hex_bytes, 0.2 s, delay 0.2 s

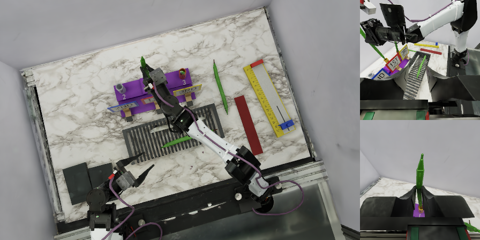R -126 1055 307, -51 -6 86, 86 0 51, 16. L -116 1044 -23, 79 0 62, 62 0 -79, 49. Camera 1342, 0 99 11, 100 0 0

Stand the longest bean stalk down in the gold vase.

7608067EE800800800FFF8008008008008008006F9
